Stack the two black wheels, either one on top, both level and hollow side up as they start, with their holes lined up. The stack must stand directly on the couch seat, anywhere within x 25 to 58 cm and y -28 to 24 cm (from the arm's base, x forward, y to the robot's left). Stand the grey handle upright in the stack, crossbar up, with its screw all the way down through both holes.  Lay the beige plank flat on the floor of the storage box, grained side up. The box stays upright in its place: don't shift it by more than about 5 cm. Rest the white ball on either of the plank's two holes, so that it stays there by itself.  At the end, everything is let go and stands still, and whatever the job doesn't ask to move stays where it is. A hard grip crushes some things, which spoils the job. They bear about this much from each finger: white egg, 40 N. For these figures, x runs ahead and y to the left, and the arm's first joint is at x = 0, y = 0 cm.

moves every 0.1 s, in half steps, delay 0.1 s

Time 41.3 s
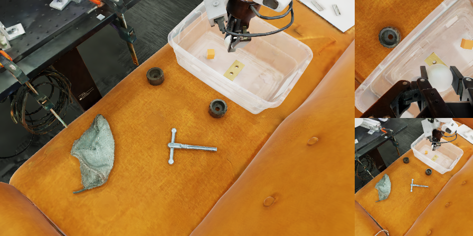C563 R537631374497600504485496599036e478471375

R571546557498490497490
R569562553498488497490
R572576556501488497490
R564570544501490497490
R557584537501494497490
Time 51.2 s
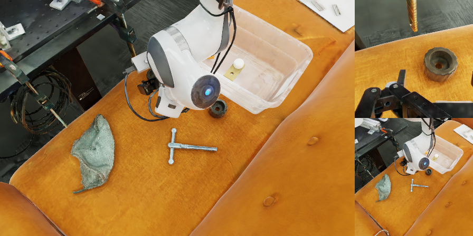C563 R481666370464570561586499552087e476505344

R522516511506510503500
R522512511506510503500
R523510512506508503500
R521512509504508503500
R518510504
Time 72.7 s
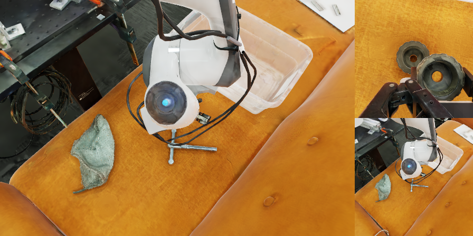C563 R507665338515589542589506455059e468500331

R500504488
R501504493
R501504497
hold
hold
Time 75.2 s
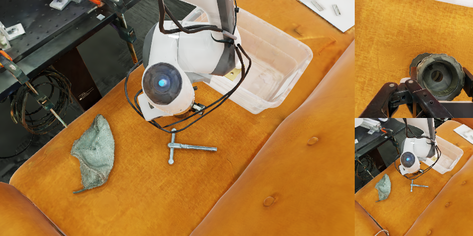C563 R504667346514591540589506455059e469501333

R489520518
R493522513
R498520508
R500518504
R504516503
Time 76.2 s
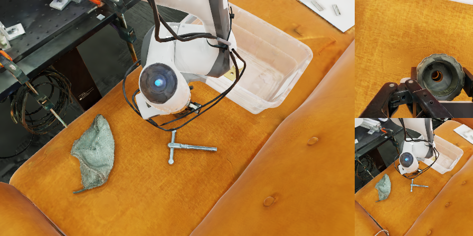C563 R502670349514590540589507455059e469504332

R504514503
R504514503
R504512503
R504512503
R504510503
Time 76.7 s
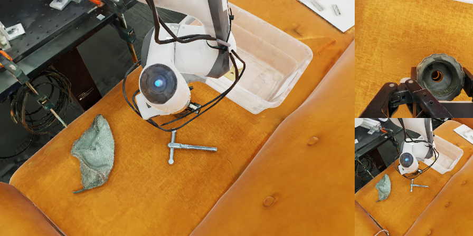C563 R503671349514591540589506455059e469505332

R503508501
R502504499
hold
hold
hold
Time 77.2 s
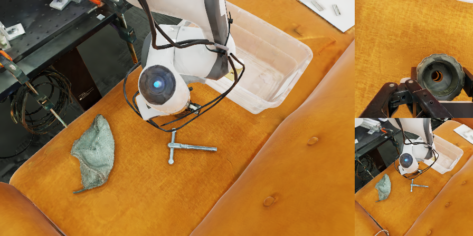C563 R503672349515590540589505455059e468506331

hold
hold
R498498501500498500528
R498498501500498500528
R498498501500498500527
R498498501500500500518
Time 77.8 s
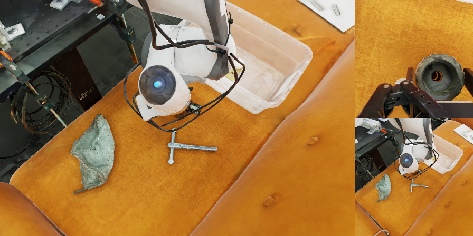C563 R503672349515590540589505455073e468506331

R498500501500500500510
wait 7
R499482498
R497468495
R494438481504508495500
R490412466511516491500
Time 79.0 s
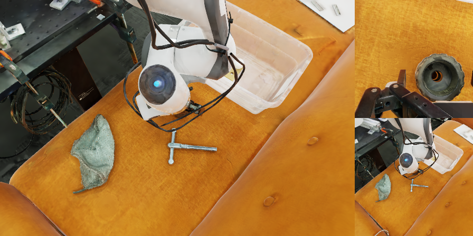C563 R503672349515591540589505455087e467506330

R491418455518526483500
R489436449524532477500
R490458453529536474500
R491476459531538473500
R497488463529542474500
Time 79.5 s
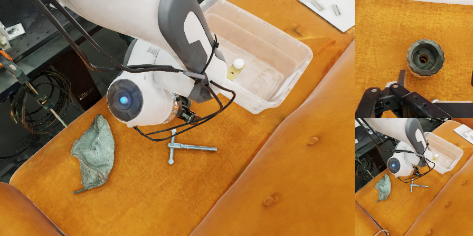C563 R501663338533583544579501439087e453501317

R504496466526544476500
R509502467520546482500
R513504465514550488500
R514506464509550495500
R513506463504552500500
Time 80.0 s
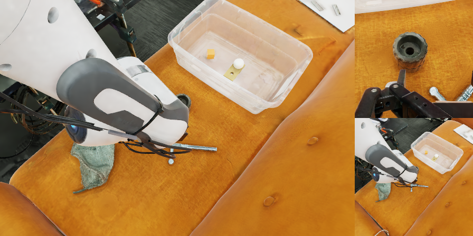C563 R499662332552575541561502420087e437505307

R510510460501552506500
R507512459499552507500
R504514459500552509500
R501516456500552509500e501510502
R502514467499536507500e514504504
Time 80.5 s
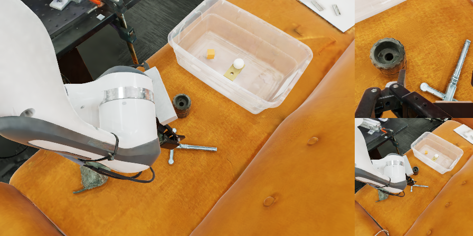C563 R500662326560577523531504405087e429509304

R502514467498532505500
R504512466496530505500
R503512464496532505500
R503510469495522503500
R502506467495520503500
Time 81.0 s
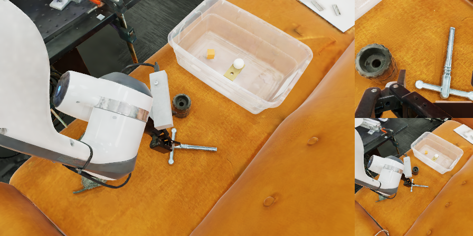C563 R499664322560579511509507401087e429510304

R502502462493522504500
R501500461493524504500e543474515
R500498463493520504500
R502496467495516503500
R502494471494510501500
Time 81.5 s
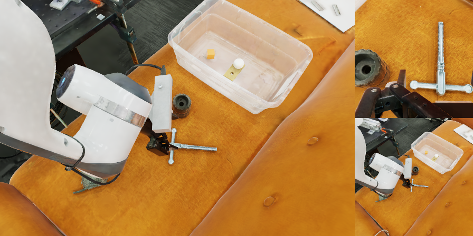C563 R499665320558581504496507400087e432510305

R501494474494508501500
R500494475496506500500
R499494478496504500500
R500494479495504498500
R500494479495504498500
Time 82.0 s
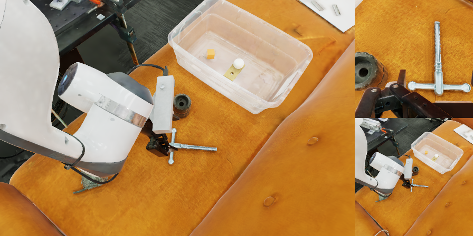C563 R499665318558582502494506400087e434509305

R500494484
R501494493
R500494500
R500496504
R497498504
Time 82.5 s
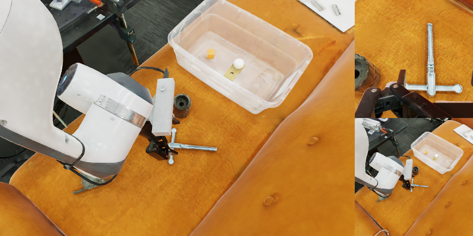C563 R500665316558581499493504400087e435507306

hold
hold
hold
hold
hold
R503512501500500500460
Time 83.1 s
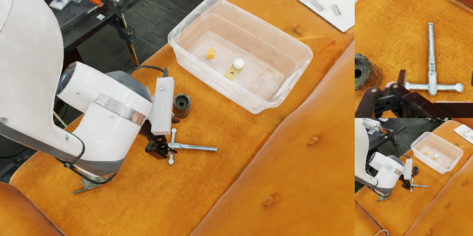C563 R499665316558581499492504400087e436507306

R504522500500500500460
R509544500499500498464
R510560501499500498474
R512570500499500498483
R511564503500500500492e526556518
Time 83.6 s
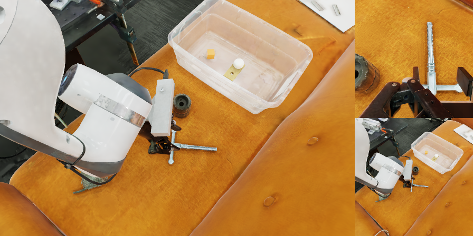C563 R500667316559581498491504400051e436508307

R513560502e529552518
R513552502
R514546501
R512544500
R509544500
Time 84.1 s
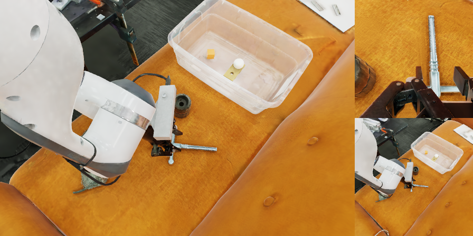C563 R501673316559581497490504401047e439514308

R507544501e524536519
R505544502e527536519
R506540503
R507532505
R506526503
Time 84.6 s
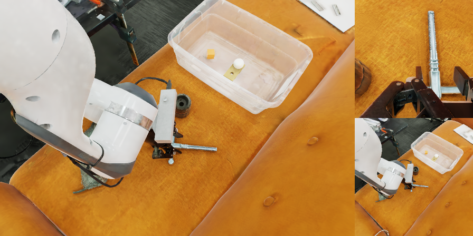C563 R501677316559581497490504401047e442517310

R505524502
R503522501
R501522502
R502520503
R502516503
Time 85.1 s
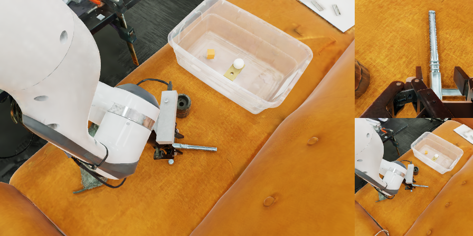C563 R502679316559581498491504400047e443518311

R501510502
hold
hold
R497496499
R497496499
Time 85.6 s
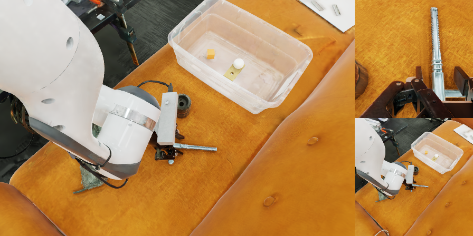C563 R502681316559581498491504400047e443520311

R497496502
R497496502
R498496501
R500494500
R500494500
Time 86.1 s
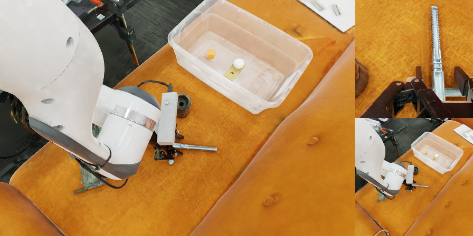C563 R502681316559581498491504400047e443520311

R500494500
R502494499
R500494500
R501494502
R499496503499500498460
R500496504499500498460
R500498504499500498460e506494503
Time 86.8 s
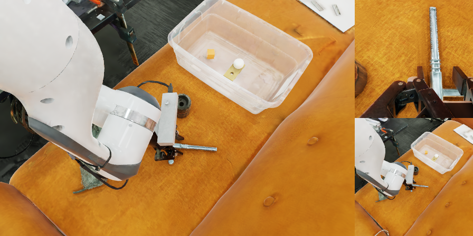C563 R502681316558581498492504400039e443520311

R501498502499500498466
R502498499499502498476
R501498497499502498484
R500500496497502499485
R500500496497502499485
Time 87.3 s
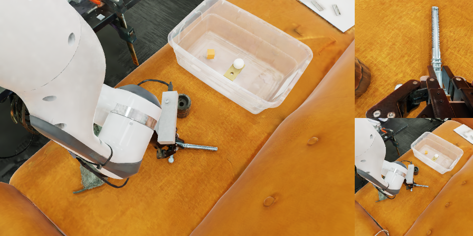C563 R502680317558581498492504400016e444519312

hold
hold
hold
hold
R500484500
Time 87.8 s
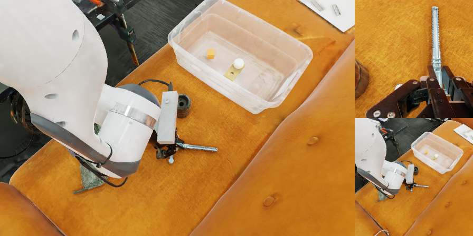C563 R502680316559581497491503400016e444518312

R498470501
R498428501
R500392500
R500358500
R498336501
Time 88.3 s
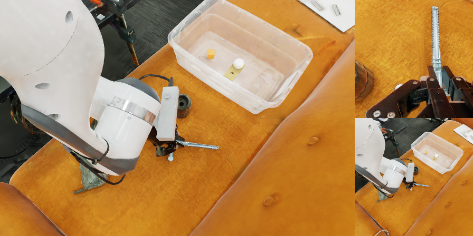C563 R502672316558581497490504401016e444511311

R495326503
R491324505e472332511
R488338507e472344520
R487350510
R490384510
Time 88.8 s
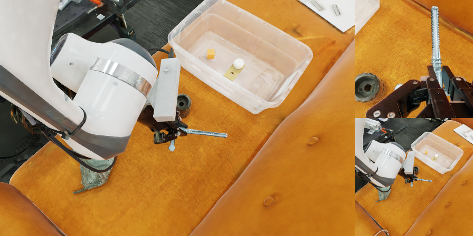C563 R503642315560580496490502400016e442485312

R491412509
R492448507
R494474506
R496488505
R499496503
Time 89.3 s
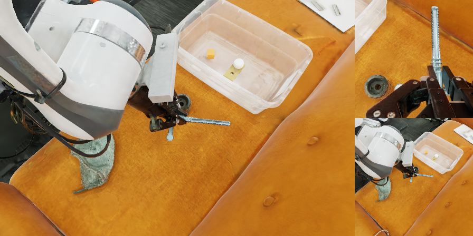C563 R502632316559580496491502400016e440473315

hold
R501498497
R503500496
R503502496
R505502497
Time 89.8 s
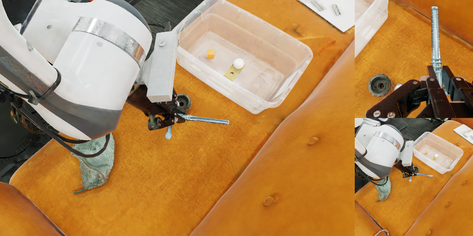C563 R501631316559581497490504401016e438472315

R503502498
R503504498
R502504499
R500504500
R501504502
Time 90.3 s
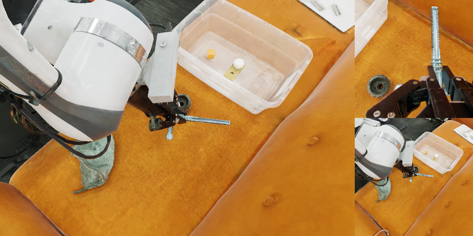C563 R502631316559581497490503401016e438472315

R499504503
R499504503
R501504502500498500490e501504497
R501506502497492499490e498506497
R504506503492484498490e498508497
R505506502488474495490e496510493
R508504502483464494490e493510492
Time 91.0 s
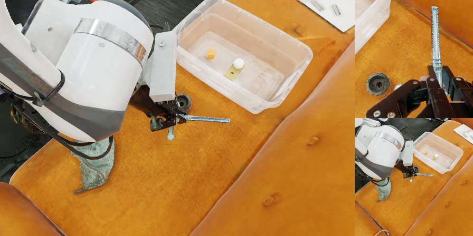C563 R502631316559581498496501400016e438473314

R511504503476454490490e491512489
R514504504471446489490e489514488
R515504506466438485490e485516485
R517502506463432479490e481520483
R519502510459424477490e478522480
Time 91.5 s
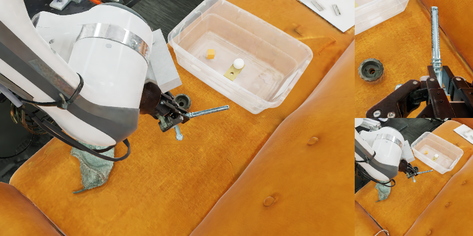C563 R503632317561579506530484406016e438474314

R523500512455418473490e477524479
R525500516452414467490e474524478
R525498520450410464490e474526478
R523498524448406460490e474526478
R523496528446404457490e474528478
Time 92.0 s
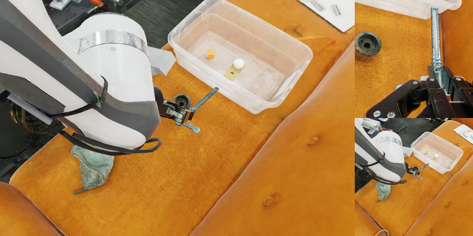C563 R506633320565574520570453446016e435478311

R520496532445402451490e472528479
R518494536444400449490e472528479
R514494538444398444490e472528479
R511492540444398442490e470528480
R509492541447400438490e471528482
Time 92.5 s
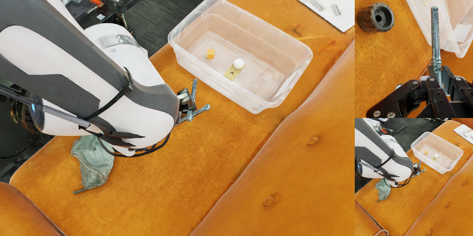C563 R508633325563567539562426526016e432482308

R504492544449400437490e471528482
R500492546450402436490e470528483
R498492545452404435490e470528483
R493492545456406433490e471528484
R489492543460408433490e471526484
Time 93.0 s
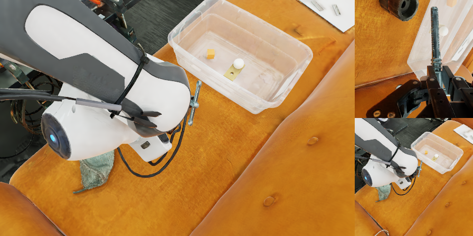C563 R507634330555563554508431572016e428486306

R487492542464412435490e472526486
R483494539467416436490e472524486
R482494538470420439490e473524488
R479494537475424443490e474522490
R480494534478430448490e476520490
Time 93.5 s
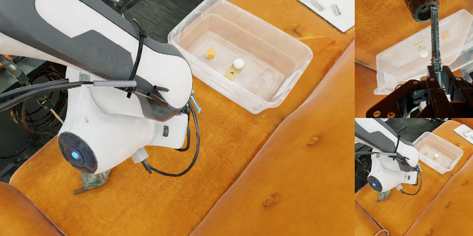C563 R504635334544562564445462574016e425490304

R480494530483436452490e476518490
R480492530487442457490e479516491
R481492527490450462490e480514493
R481492524494458469490e481512495
R483492523498468476490e484510495
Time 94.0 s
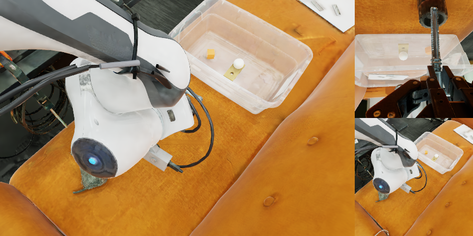C563 R501636336534564569413493550016e423492303

R485490522504476482490e486508496
R488488523508484489490e488506495
R489486522509490492490
R490486519509494495490
R490486519510494497490
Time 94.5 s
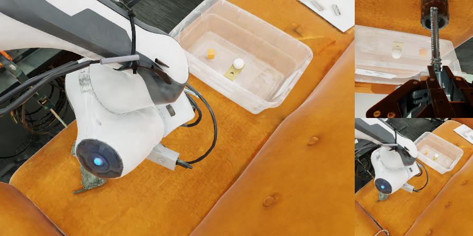C563 R500637337532564569409500542016e422493302

R490486519510496497490
R492488518510496497490
R495492512506498499490
R497496506
hold
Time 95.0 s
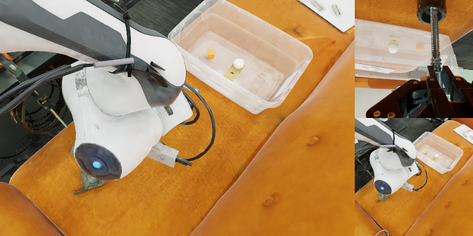C563 R499635339532561573409500541016e421494302

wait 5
R505500513
R509500525
R512502534
R514504538
R512508534
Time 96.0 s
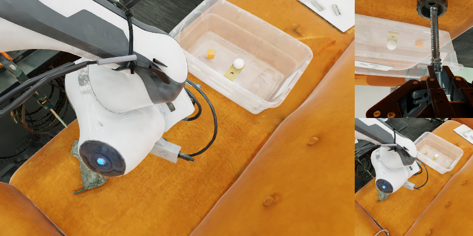C563 R500634342532559574408500539016e421494302

R510510526e504510500
R510510522497504502490e502510499
R508514514497504502490
R505518509496506505490
R503522505496506505490
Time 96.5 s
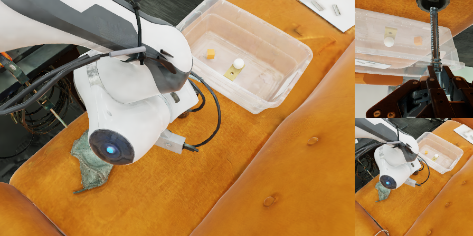C563 R502635347531559575408500538016e422496302

R504520503496504505490
R503516501496504505490
R503514496496504505490
R503512494496504505490
R503512494496504505490
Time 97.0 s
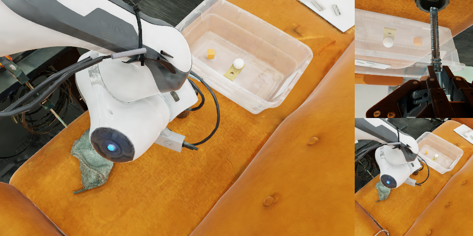C563 R502636348531558575408500539016e422497302

R503512494496504505490
R503510496496504505490
R502508499
R500504500
hold
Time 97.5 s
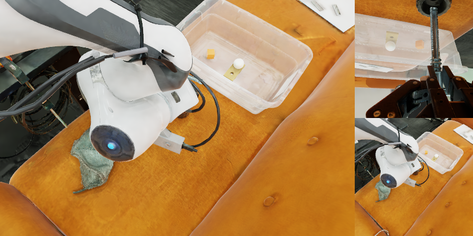C563 R503638347532560573409499541016e422498302

hold
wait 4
R497510499
R498518501
R500518500
R503522501
